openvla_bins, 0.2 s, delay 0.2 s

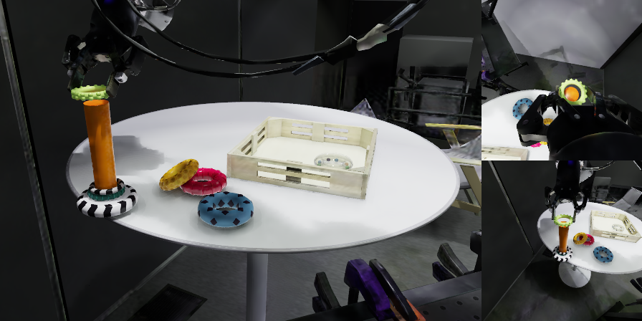R -238 -111 674, -18 93 -33, -96 -9 27, 66. Camera 366, 1 -93 -38

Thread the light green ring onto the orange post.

128 134 131 128 128 128 76
